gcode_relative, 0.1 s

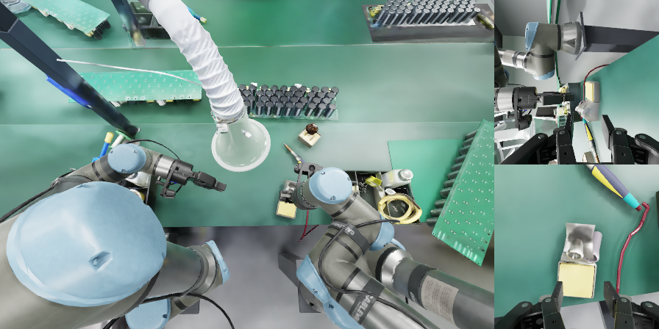R 277 -165 95, 6 1 -100, -17 -98 -2, 56. L 321 92 130, -30 -90 -31, 10 29 -95, 40. Camera 164 3 807, 34 0 -94, -1 -100 0

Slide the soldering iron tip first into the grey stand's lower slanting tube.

T1 G91 G1 X18.4 Y-14.7 Z4.0 A0.9 B-3.3 C6.0 S45.7
T2 G91 G1 X0.0 Y0.0 Z0.0 A0.0 B0.0 C0.0 S40.3
